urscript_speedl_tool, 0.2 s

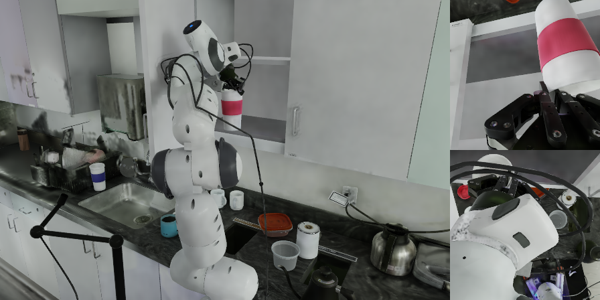R 57 183 1281, 47 67 58, -72 -9 69, 10. Camera 887, 0 31 95, 100 0 0

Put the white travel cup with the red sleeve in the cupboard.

speedl(in_tool([-0.059, 0.069, 0.114, 0.11, -0.02, 0.13]), a=5)
rq_move(255)
